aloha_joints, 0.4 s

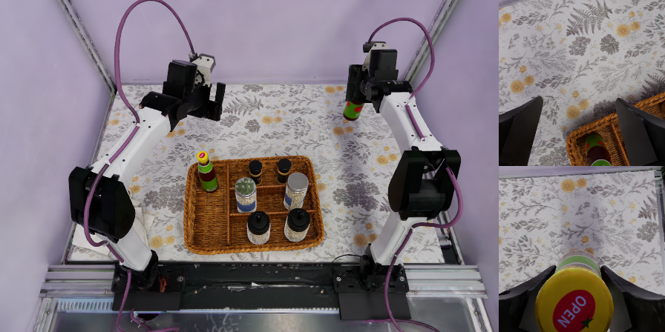R joints 0 104 92 -27 3 2, 505 -311 216, 78 -5 -62, -6 -100 0, 52. L joints -20 96 88 -31 1 -2, 441 146 240, 74 -26 -62, -33 -94 0, 85. Camera -183 2 953, 51 2 -86, 0 -100 -2
[-0.346, 1.676, 1.531, -0.535, 0.018, -0.028, 0.99, -0.004, 1.815, 1.602, -0.475, 0.050, 0.033, 0.60]

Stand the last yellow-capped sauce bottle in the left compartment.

[-0.346, 1.679, 1.522, -0.542, 0.024, -0.024, 1.00, -0.007, 1.834, 1.599, -0.479, 0.043, 0.033, 0.12]
